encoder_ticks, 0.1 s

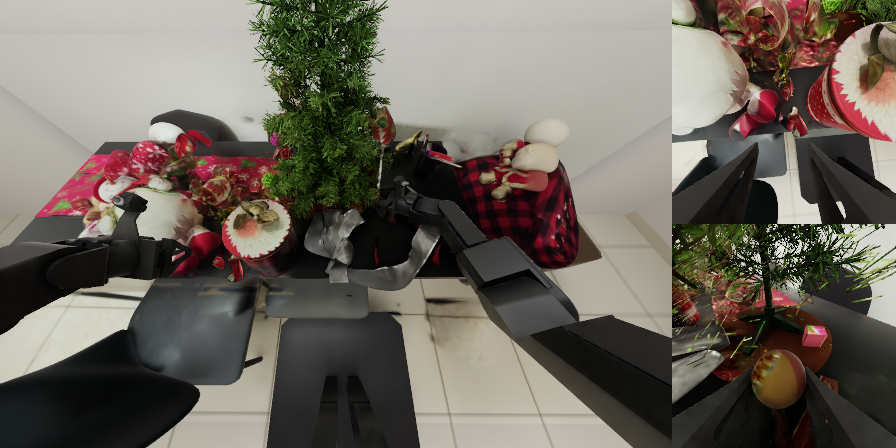R joints -24 19 22 -58 -11 48 -6, 618 -101 45, 51 82 -25, 85 -53 0, 53. L joints 18 -92 -60 138 85 42 -24, 367 366 188, 47 -3 -88, -11 -99 -2, 55. Torso joints 49. Base. Camera 220 22 559, 49 0 -87, 0 -100 0
1774,2268,2303,1390,1925,2599,1974,53,2255,998,1370,3613,3014,2520,1778,55,49,0,0,2048

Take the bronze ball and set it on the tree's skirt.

1774,2267,2303,1390,1925,2599,1974,49,2253,1070,1367,3619,3039,2656,1790,55,49,0,0,2048
